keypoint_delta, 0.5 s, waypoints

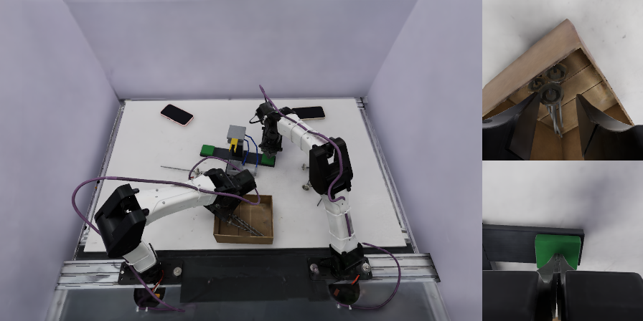R 109 884 585, 2 97 26, 99 2 -15, 0. L -45 850 341, -13 95 29, 60 -16 78, 44. Camera 926, 0 85 53, 100 0 0

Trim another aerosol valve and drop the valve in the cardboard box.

R499511501502500498502500498 L499493502507496510503502504
